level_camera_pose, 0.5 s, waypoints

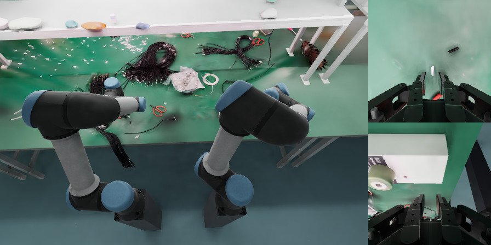R 266 918 629, -71 70 0, 1 0 -100, 21. L -383 1028 712, 0 100 0, -40 0 -91, 21. Camera 1049, -1 85 53, 100 1 0
R567729407429570500501500400021 L404757428500600500460500409021

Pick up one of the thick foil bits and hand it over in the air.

L404757428500600500460500409000
